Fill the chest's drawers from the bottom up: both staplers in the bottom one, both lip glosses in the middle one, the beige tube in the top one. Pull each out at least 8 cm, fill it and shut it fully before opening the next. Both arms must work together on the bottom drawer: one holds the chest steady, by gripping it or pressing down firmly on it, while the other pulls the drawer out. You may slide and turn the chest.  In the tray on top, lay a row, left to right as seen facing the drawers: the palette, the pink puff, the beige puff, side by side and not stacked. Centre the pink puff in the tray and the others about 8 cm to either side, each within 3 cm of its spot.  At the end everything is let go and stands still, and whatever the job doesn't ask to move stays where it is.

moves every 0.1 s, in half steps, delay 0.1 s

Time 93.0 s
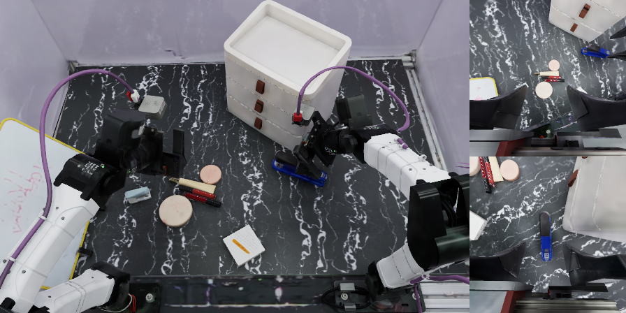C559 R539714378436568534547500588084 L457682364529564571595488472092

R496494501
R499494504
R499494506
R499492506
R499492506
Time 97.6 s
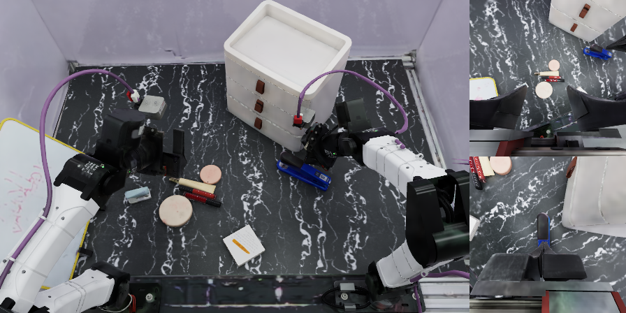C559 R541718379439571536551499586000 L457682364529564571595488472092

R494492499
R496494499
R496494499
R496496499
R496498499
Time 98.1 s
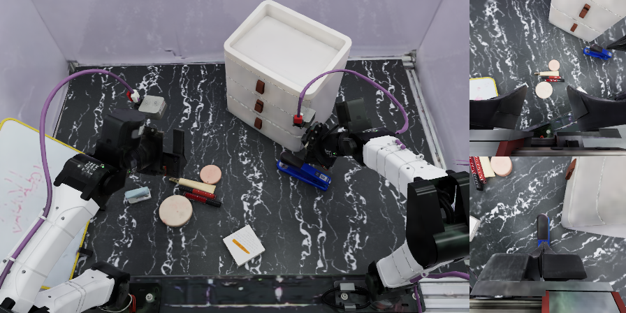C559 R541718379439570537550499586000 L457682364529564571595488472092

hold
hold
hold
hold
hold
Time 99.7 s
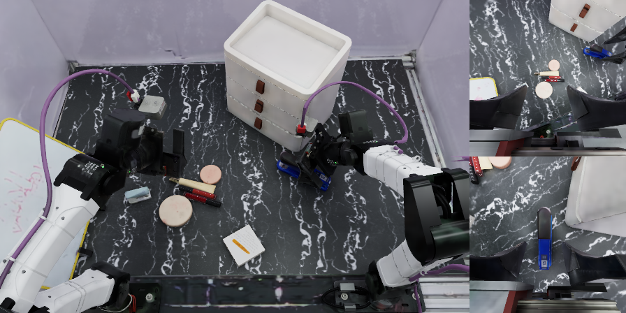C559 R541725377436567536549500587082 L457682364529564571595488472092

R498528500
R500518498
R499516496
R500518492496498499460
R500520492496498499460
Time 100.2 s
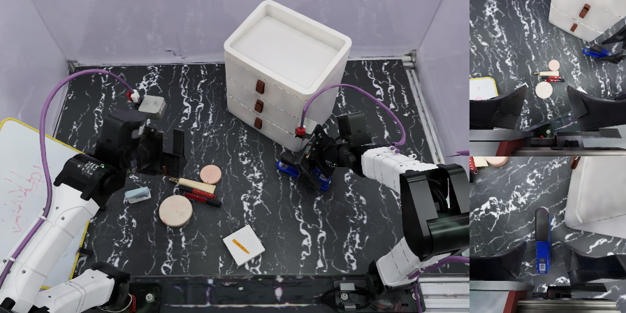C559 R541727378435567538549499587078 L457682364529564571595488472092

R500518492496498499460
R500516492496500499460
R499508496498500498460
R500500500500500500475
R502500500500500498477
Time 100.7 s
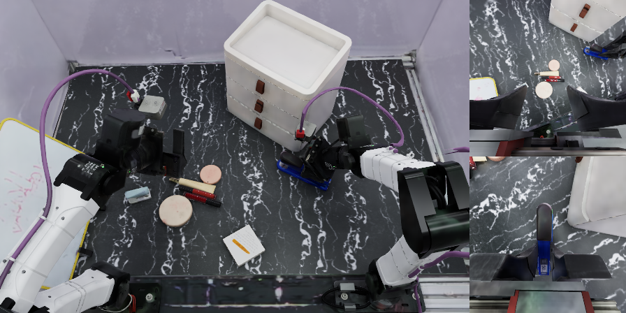C559 R541729377435567536549500587024 L457682364529564571595488472092

R502500502500502498477
R500500500500500498477
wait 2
R504490501
R504478501
R504460499
R506442499
R504424499
R503412505
R502406516511502502490
R500408520513502503490
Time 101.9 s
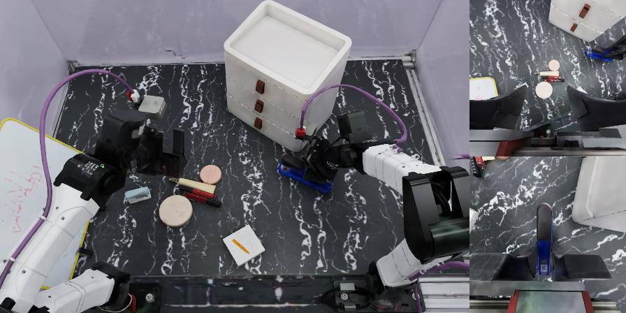C559 R542726374436571531548505587024 L457682364529564571595488472092

R502426520513502503490
R502440520513502503490
R500450520513500503490
R497450523515500503490
R496450526515500503490
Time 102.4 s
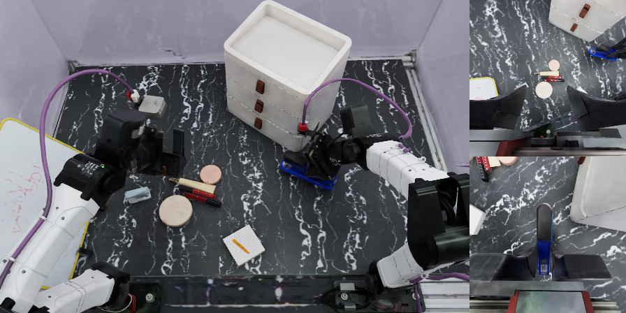C559 R543722373437571530549506587024 L457682364529564571595488472092

R496448528517500504490
R496452528517500504490
R498464519513500503490
R498482511507500503490
R497498505
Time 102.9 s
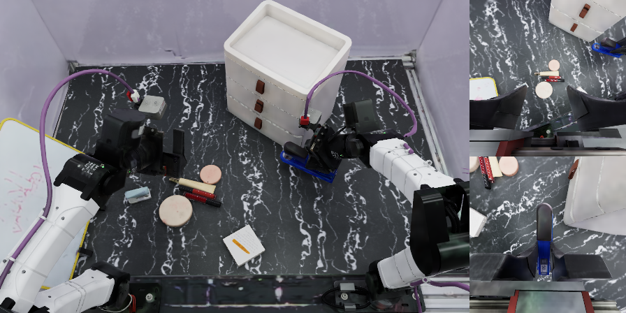C559 R542715376436568536549500587024 L457682364529564571595488472092

R498504500
R498504500
R498504500
R498504500
R498504500
R498504500
R498504500
R498506498
R500506498
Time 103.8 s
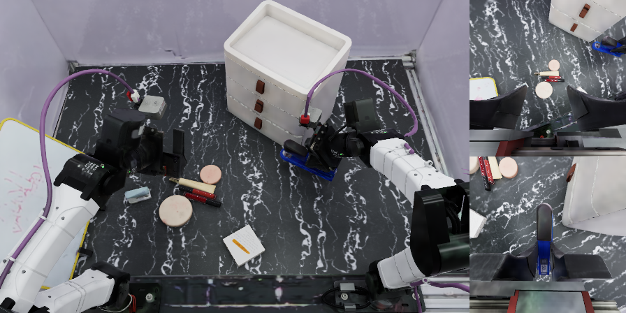C559 R542714377436568536549499587024 L457682364529564571595488472092

R499506496
R499506496
R499506496
R499506496
R499504496
R499502496
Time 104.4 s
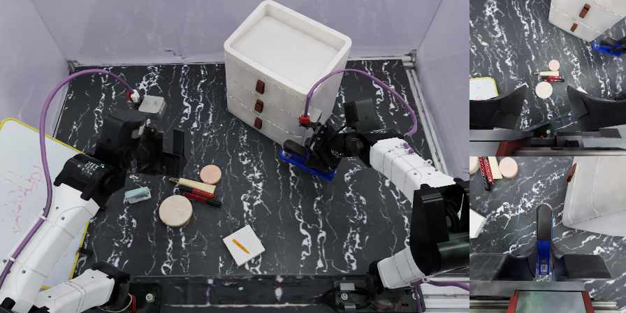C559 R542715377436567536549500587024 L457682364529564571595488472092

R500502498
R512502489498504498490
R525500482498510498490
R548500467498520498490
R569498450498528498490
R581490441500534498490
R583488442500536498490
R583496440497536497490
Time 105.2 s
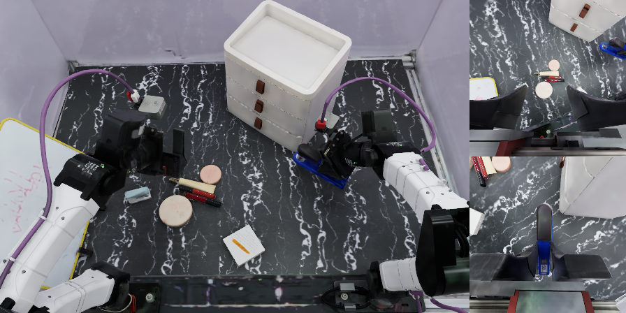C559 R552714372440566545559499581024 L457682364529564571595488472092

R584506436493538497490
R585514430489538496490
R585514430489538496490
R559514444489528498490
R554522439489528498490
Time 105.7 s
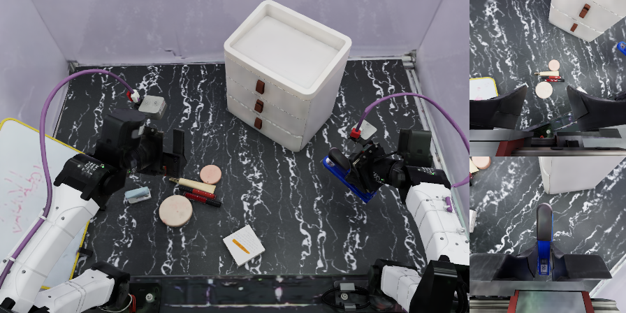C559 R568711363452565560577498564024 L457682364529564571595488472092

R555530432489528498490
R558532428490530500490
R561536423492534500490
R552540421494532501490
R535540429493524504490
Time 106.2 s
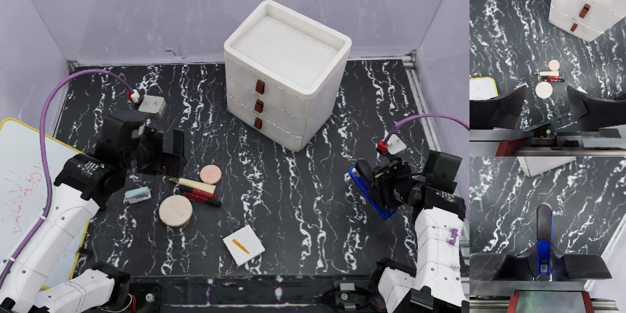C559 R581713354468565569589497545024 L457682364529564571595488472092

R523548437493520504490
R511550450493512506490
R503548460493506506490
R497548470493502506490
R492542483
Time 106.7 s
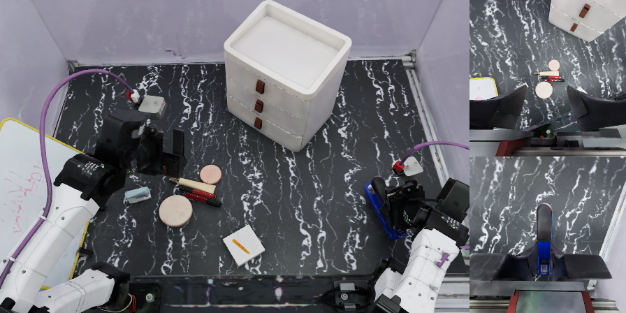C559 R588719345478565572595498530024 L457682364529564571595488472092

R487544489
R490540492
R495530495
R496524499
R496524499
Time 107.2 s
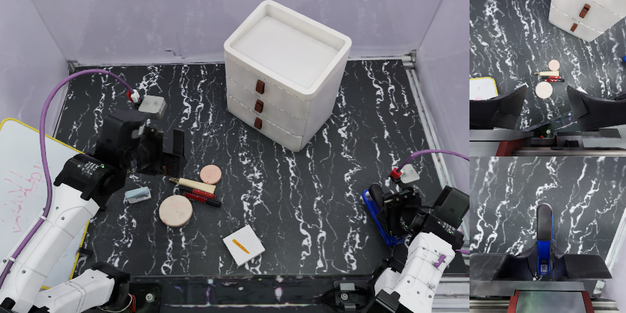C559 R587725343477566572595500531024 L457682364529564571595488472092

R495528497
R495528495
R494524493
R495516495
R495512495
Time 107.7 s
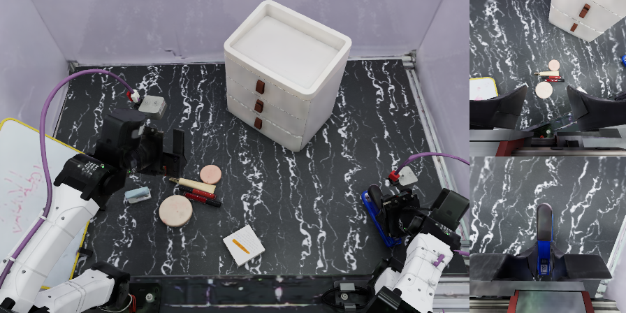C559 R587727344477566572595499531024 L457682364529564571595488472092

R492512494
R492512494498500502537
R492514492498500502537
R492512494498500502534
R493514489494500501500
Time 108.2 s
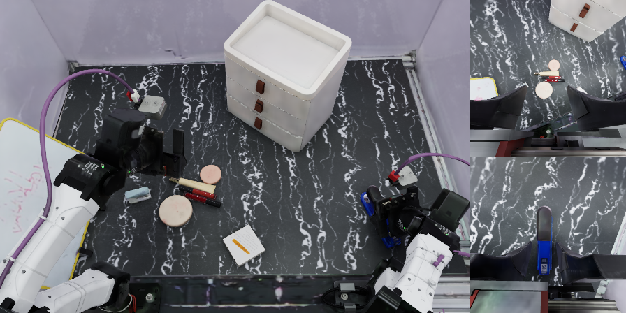C559 R587728344477564573595498532058 L457682364529564571595488472092

R495512489492500502500
R498508492494502501500
R498508492
R498508492
R498508492
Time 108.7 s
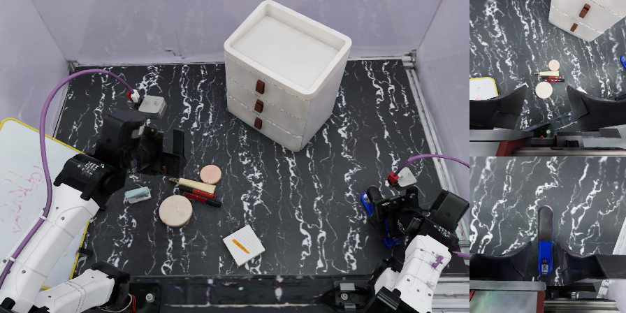C559 R587728344477564573595498532060 L457682364529564571595488472092

R501506494
R503504495
R503502497
R502502498
hold
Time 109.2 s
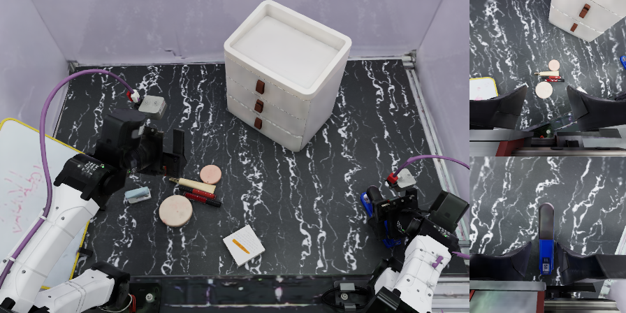C559 R586729343477566572595499531060 L457682364529564571595488472092

hold
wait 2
R500486500502502500500
R502472498502506500500
R503446495504512499500
R507420494506516499500
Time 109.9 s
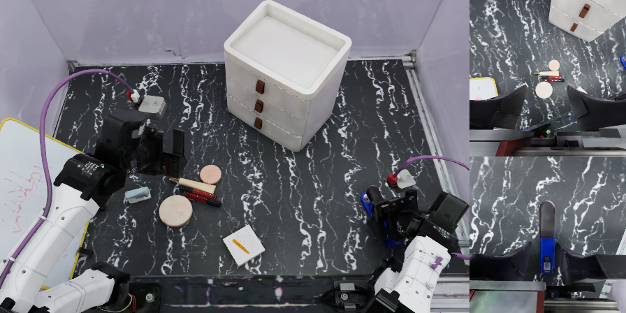C559 R586729342477566571595500530060 L457682364529564571595488472092

R505392505508522498482
R501380514508524498482
R485382532504530501486
R472382549505534503500
R468374567507542503500
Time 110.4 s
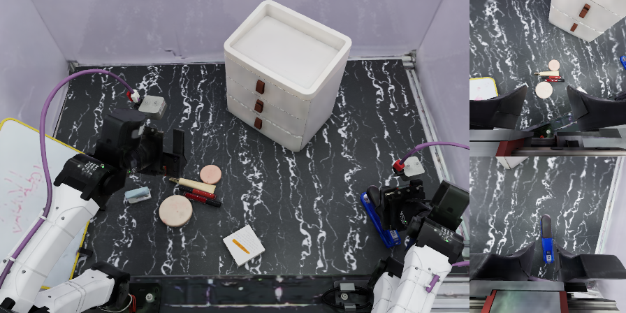C559 R584712344485563576597496522042 L457682364529564571595488472092

R479362579513552501500
R490354592516560500500
R495350597520564498500
R494346600524564499500
R491344596526564498500
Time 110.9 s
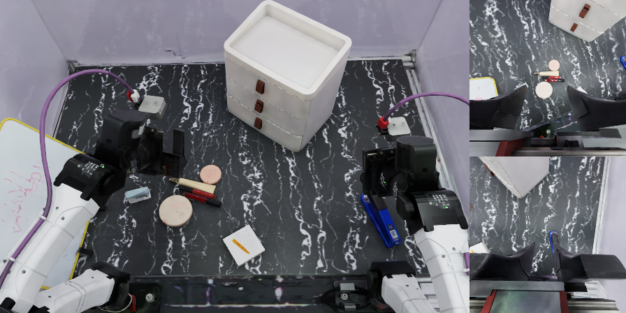C559 R573691356497564576600496508042 L457682364529564571595488472092

R488346591526562498500
R486350585524560499500
R481364588522558497500
R479374591522558497500
R479402589520556498500
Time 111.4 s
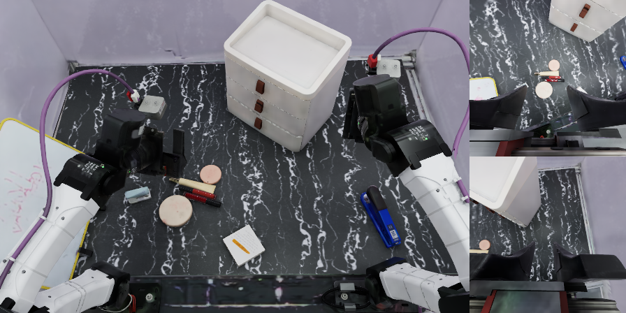C559 R564668375519558579598494481042 L457682364529564571595488472092

R482430582518552498500
R484448575516548496500
R496458548514538497500
R493464551516534496500
R491474551516534496500
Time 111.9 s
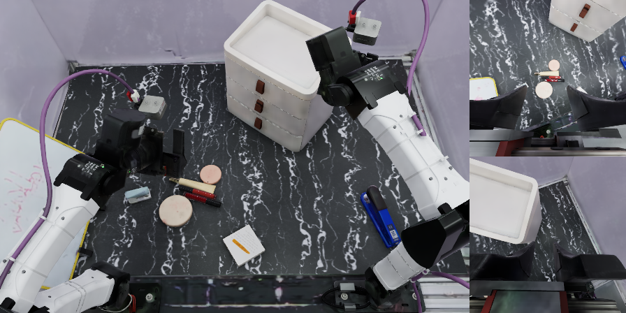C559 R556660391537554575591494459042 L457682364529564571595488472092

R483474561516534498500
R487480550514528497500
R492488539512524497500
R500484529511522495500
R498476529514520497500
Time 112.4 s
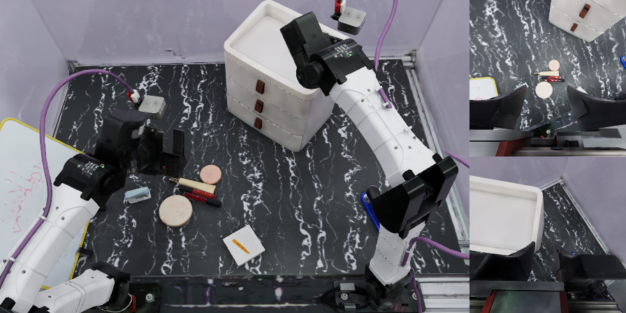C559 R552661400547553570585495447042 L457682364529564571595488472092

R496478530514518497500
R499486523509516496500
R503484514509512496500
R503480514511512495500
R503480512511512495500
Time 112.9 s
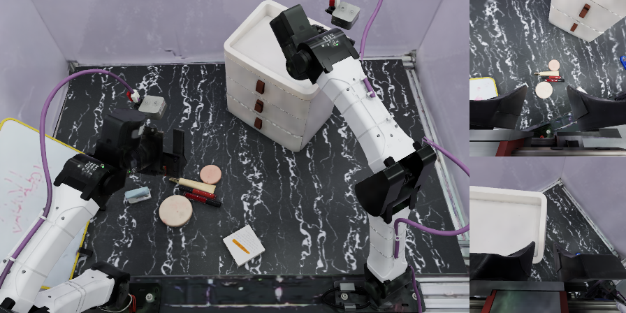C559 R550662405551552568581496442042 L457682364529564571595488472092

R502478516511512495500
R498484519509512494500
R503486514509510494500
R506484507509508494500
R508480500507506494500
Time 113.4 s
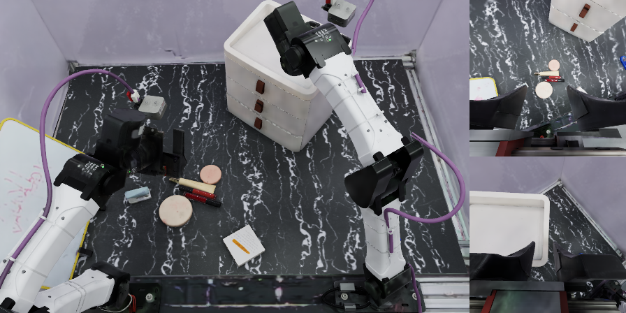C559 R548662408553551567579498439042 L457682364529564571595488472092

R510478500509506494500
R508478500509506494500
R509478502509506494500
R507480503507506496500
R505484503505504497500
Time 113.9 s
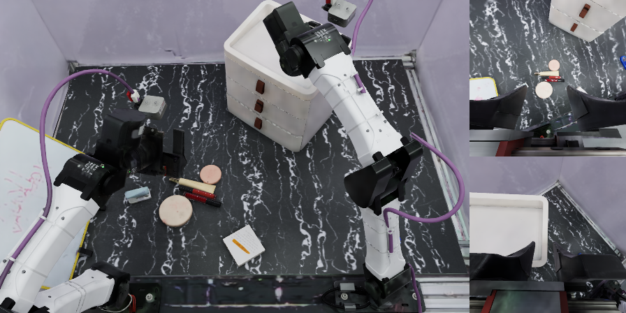C559 R549661408555550567578497438042 L457682364529564571595488472092

R502494502
R502504500
R500506500
R498506500
R498504500
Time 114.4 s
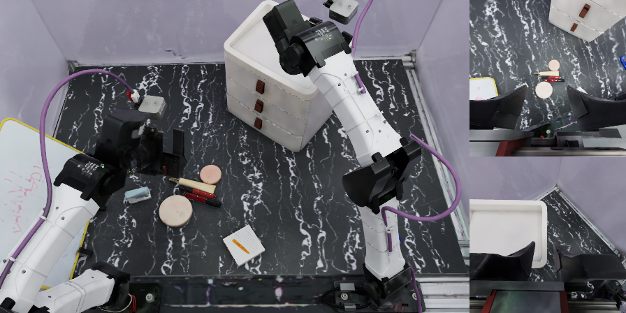C559 R549660408557547567577497436042 L457682364529564571595488472092

hold
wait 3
R503508505
R507518511
R510534516
R512536518
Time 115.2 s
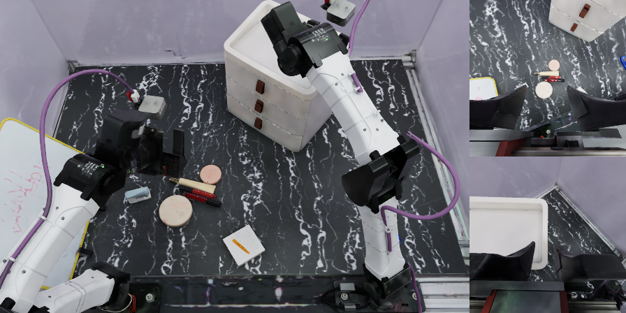C559 R549663409558548566577495436042 L457682364529564571595488472092

R513514513507498505500
R512498510510498508500
R509492504510498508500
R508496500508498506500
R508500500505498505500
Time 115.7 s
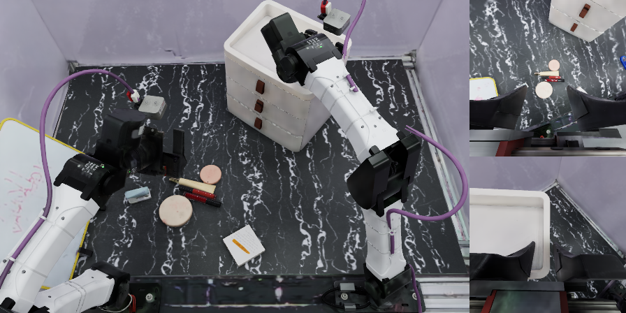C559 R550670411558548566577494436042 L457682364529564571595488472092

R508504498505498505500
R508502498505498505500
R509502496505498505500
R507498496505498505500
R509496496
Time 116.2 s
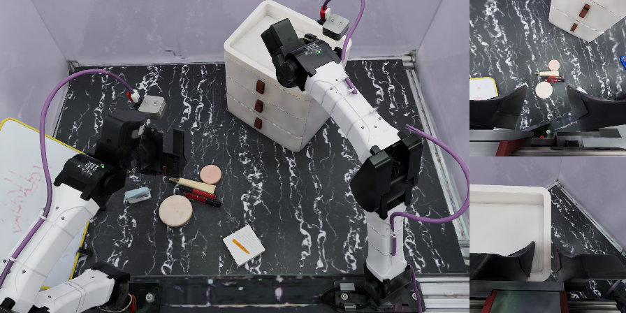C559 R550673412558547566577496436042 L457682364529564571595488472092

R509496496
R509496496
R509496494
R511496493498498502460
R511496493498498502460
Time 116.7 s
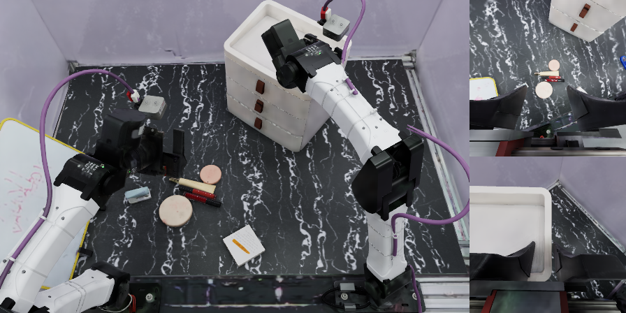C559 R549673412558547567577497436036 L457682364529564571595488472092

R509496494498498502471
R496498501501496504486
R498498500500496502486
R498498500500498500486
hold
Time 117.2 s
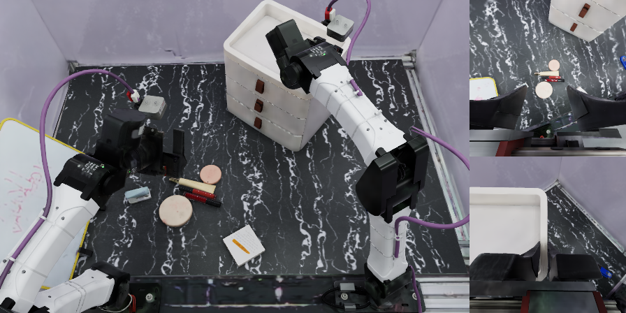C559 R551673411557547567577498436015 L457682364529564571595488472092

hold
hold
hold
R505498493 L513506503502502500460
R511498485 L524512505504504499460
R523500474498502500490 L550524511508510498464
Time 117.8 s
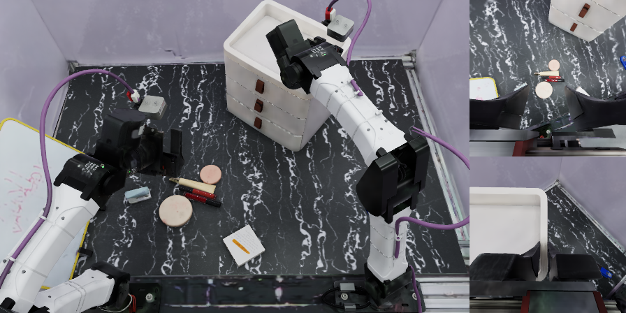C559 R551673411557547567577498436015 L458682364530564571595488471067

R531500464 L569538517512512497491
R539500456496506499490 L581542525513512495495
R546500451496508499490 L585538530517510492500
R550498450496510499490 L584528536521508491500
R556500448497512497490 L586524538522508489500
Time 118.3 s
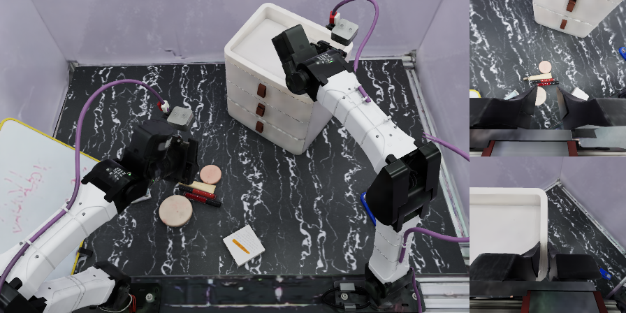C559 R552673408554547569579499438015 L471692364538562569591489460045

R558498450497514497490 L588522538522508489500
R560498450497516497490 L588524538522508489500
R556498459497518497490 L568512530520504489500
R558498458499518496490 L568512530520506487500
R562498455499520496490 L572512529520508487500
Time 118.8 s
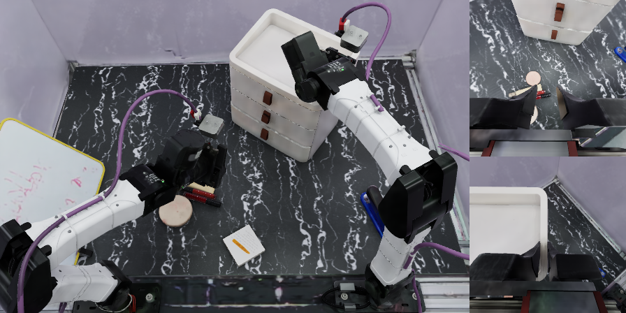C559 R556673403554549569579499439015 L485700368545556569587490451045

R569498450501520494490 L583520531522510489500
R564498455499520494490 L569520523517508492500
R566498456499522494490 L569518523519510492500
R566498456501522494490 L572512527523510491500
R570498454501522494490 L582518529523512491500
